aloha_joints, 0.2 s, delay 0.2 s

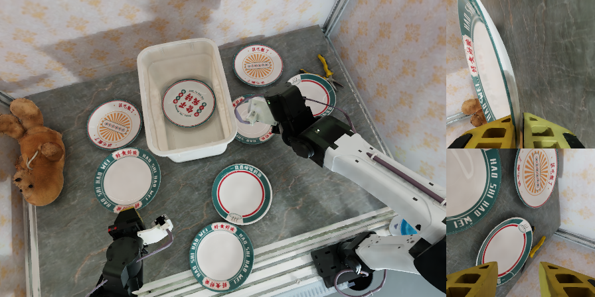R joints 20 94 70 -26 30 -59, 429 -235 164, 68 -28 -68, 62 -26 74, 32. L joints -26 54 16 2 -25 76, 278 229 104, 85 0 -53, -53 1 -85, 5. Camera 177 13 753, 29 -9 -95, -29 -96 0
[-0.454, 0.934, 0.287, 0.034, -0.429, 1.321, 0.05, 0.350, 1.649, 1.213, -0.451, 0.530, -1.024, 0.34]

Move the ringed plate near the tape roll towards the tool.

[-0.454, 0.934, 0.287, 0.034, -0.429, 1.321, 0.00, 0.279, 1.607, 0.981, -0.313, 0.542, -0.980, 0.35]
